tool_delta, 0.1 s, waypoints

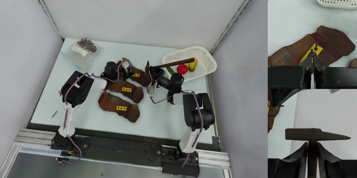R 121 790 543, -81 8 58, -6 -100 6, 20. L 14 892 587, 85 22 47, 48 -1 -87, 1. Camera 955, 2 89 46, 100 -2 0

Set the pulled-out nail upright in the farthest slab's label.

R500500499500500501480 L510501505499504503499
